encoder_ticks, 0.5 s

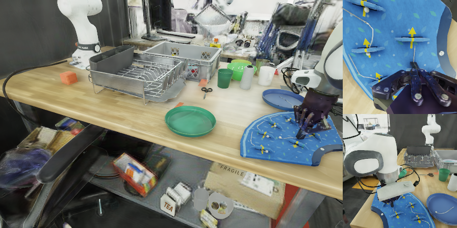R joints -16 24 5 -147 0 171 -84, 430 -80 23, 1 1 -100, -95 31 0, 1. Camera 179 524 414, 75 -38 -54, -44 -90 2
1862,2318,2106,379,2045,3992,1091,1

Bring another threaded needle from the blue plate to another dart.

1852,2318,2110,388,2048,3982,1069,0
